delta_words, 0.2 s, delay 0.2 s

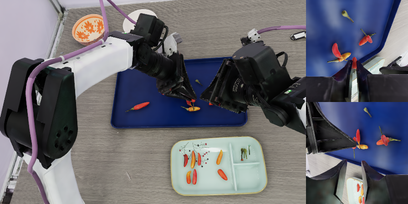R 15 610 325, -49 65 59, 76 65 -9, 27. L -33 654 361, 60 80 2, 80 -60 -1, 7. Camera 704, -18 87 46, 98 20 0

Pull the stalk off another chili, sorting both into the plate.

R right 0 tipaway 0 open 1 L right 14 up 15 away 9 tipaway 3 cw 2 tipright 3 close 2
